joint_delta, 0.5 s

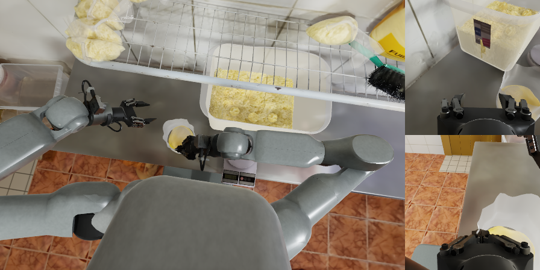R joints 22 41 -70 137 71 -41 -8, 208 91 152, -9 66 -74, 99 13 0, 3. L joints 42 29 0 -135 -82 19 23, 331 202 235, 39 -56 -74, -82 -57 0, 65. Camera 124 -33 963, 20 3 -98, 15 -99 0

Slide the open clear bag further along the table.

R514568480483583509609497 L505505497500499497500501
